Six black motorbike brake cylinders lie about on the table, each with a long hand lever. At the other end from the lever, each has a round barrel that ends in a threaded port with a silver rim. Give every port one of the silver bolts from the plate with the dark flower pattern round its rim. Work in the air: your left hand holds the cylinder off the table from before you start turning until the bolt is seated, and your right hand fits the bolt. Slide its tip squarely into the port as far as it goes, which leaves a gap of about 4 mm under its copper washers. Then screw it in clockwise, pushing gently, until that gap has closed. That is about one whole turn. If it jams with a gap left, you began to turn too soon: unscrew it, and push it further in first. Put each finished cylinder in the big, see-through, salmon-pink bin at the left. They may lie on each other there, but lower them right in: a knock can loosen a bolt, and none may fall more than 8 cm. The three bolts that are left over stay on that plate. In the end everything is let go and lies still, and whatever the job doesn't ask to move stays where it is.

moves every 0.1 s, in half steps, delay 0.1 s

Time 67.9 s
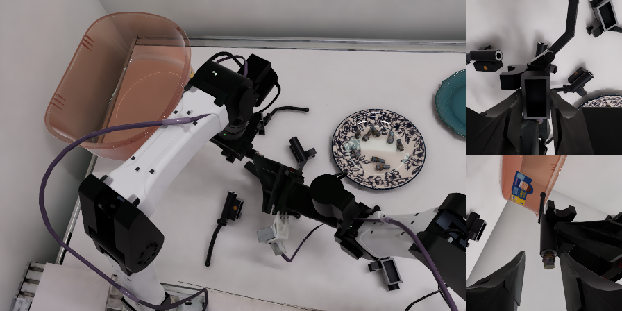C565 R484677325415516550469408477038 L476675330474594524553492584028

R505494505 L503498506
R505502505 L503498504
R505504503
R503504504
R503504504
R503502504
R503502504
R502502502
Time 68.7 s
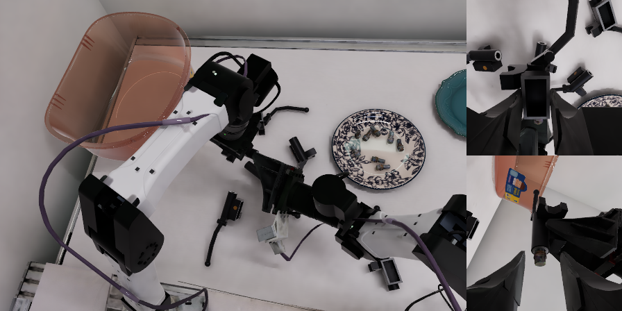C565 R484676325415515551470408476038 L476675331475594525553492584028

hold
hold
hold
hold
hold
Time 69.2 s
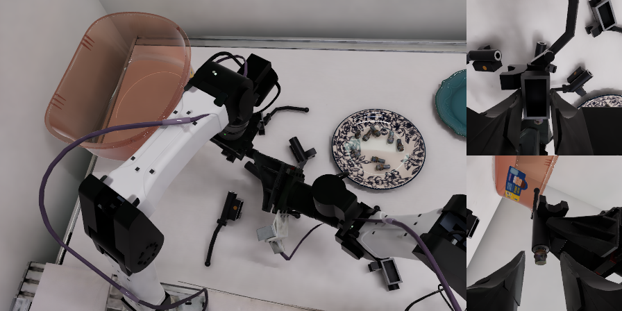C565 R485676325416515552470408477038 L476675331475594525553492584028

hold
R500504500
R500504500
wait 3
R500502500500498502462
R500502500500498502462
R500500500500498502474
